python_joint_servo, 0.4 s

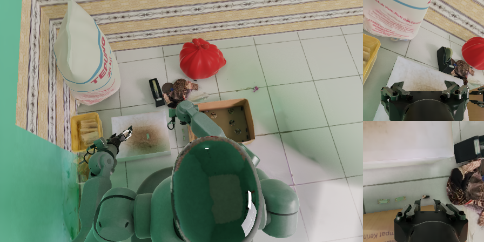R joints -29 91 -19 51 -56 -35 -57, 501 25 53, 21 4 -98, 98 5 21, 28. L joints 91 -63 -40 -108 -63 34 -12, 390 326 205, 68 -14 -72, 27 -87 42, 97. Camera 12 58 1509, 31 -2 -95, -2 -100 2
right.servo_j([-0.503, 1.589, -0.333, 0.887, -0.973, -0.603, -1.001])
right.gripper.move(0.028)
left.servo_j([1.588, -1.103, -0.698, -1.886, -1.103, 0.590, -0.210])
left.gripper.move(0.097)

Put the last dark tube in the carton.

right.servo_j([-0.484, 1.598, -0.385, 0.826, -0.893, -0.633, -0.924])
right.gripper.move(0.029)
